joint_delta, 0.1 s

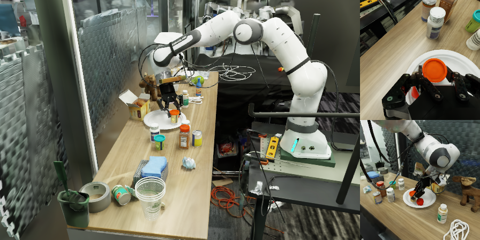R joints -18 46 11 -82 14 96 33, 594 2 50, -42 45 -78, 72 69 1, 50. Camera 201 1320 769, 23 -85 -48, -96 -27 0

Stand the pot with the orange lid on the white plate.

R500501500499499502499460
